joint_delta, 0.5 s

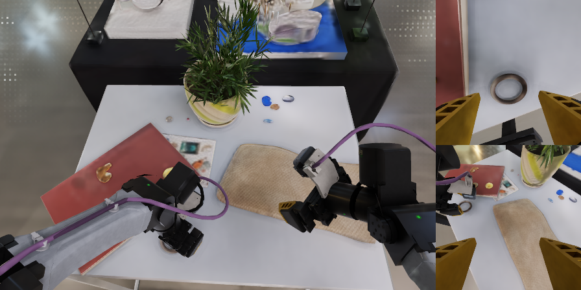R joints 8 64 47 -36 -31 -33, 273 -136 184, 45 59 -68, 79 -61 -1, 92. L joints -31 89 47 -47 0 0, 207 135 36, 2 -2 -100, -51 -86 0, 89. Camera 47 -6 728, 51 6 -86, 6 -100 -4

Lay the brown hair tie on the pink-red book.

R500500500500500500501 L500537458559498494501
